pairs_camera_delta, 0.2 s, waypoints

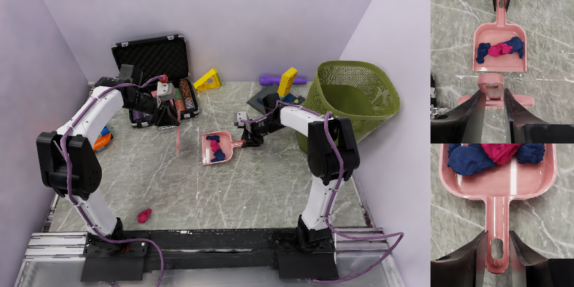R 110 -4 945, -75 35 56, -5 -88 48, 26. L -129 -81 805, 88 20 42, 7 84 -53, 22. Camera 858, 2 -52 -86

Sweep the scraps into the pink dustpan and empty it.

R: rotation rx=+0.0 ry=+0.1 rz=-0.1 grip=-26 | L: position x=-8 y=-6 z=-20 rotation rx=+1.0 ry=+1.9 rz=+0.0 grip=-22
